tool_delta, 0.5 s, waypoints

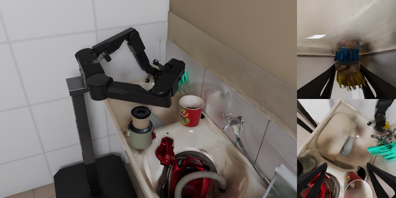R 79 835 1438, -33 83 44, 62 -16 77, 99. L 83 1077 1951, 59 61 53, -67 1 74, 53. Camera 1393, 0 56 83, 100 0 0

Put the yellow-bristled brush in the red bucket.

R500500500500499500501 L518500450500502500460
